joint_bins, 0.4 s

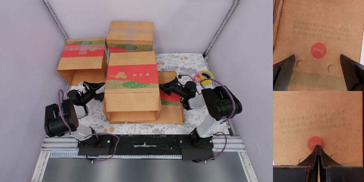R joints 10 101 24 70 -43 90, 325 -102 147, 58 81 -8, -13 -1 -99, 0. L joints 22 88 15 61 59 -85, 308 258 144, 80 -59 -11, 15 2 99, 87. Camera -113 29 855, 49 2 -87, 0 -100 -2

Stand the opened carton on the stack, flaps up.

139 127 128 128 142 131 0 119 135 134 130 130 127 255
